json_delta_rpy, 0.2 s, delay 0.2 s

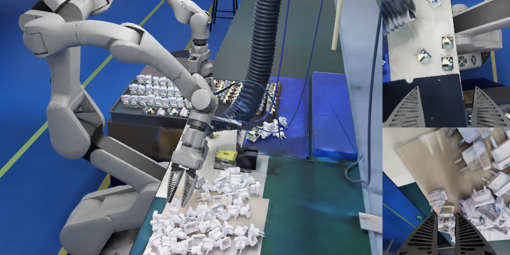R 502 -369 51, -17 -55 -82, 95 -31 1, 42. L 453 264 114, 0 -9 -100, -99 11 -1, 119. Camera 820 -1704 1066, -17 86 -48, 98 20 0

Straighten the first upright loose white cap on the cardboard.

{"right": {"position": {"x": -1.1, "y": -3.9, "z": -5.0}, "rotation": {"roll": 0.2, "pitch": 0.2, "yaw": 0.0}, "grip": 0.30}, "left": {"grip": 1.00}}
